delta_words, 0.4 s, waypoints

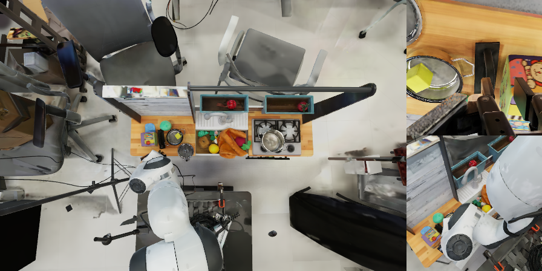R -252 1079 16, 0 92 38, -99 6 -14, 26. Camera 1308, 0 99 10, 100 0 0

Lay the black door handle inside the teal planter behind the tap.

R left 4 down 67 away 39 tipaway 1 ccw 1 tipright 1 close 1
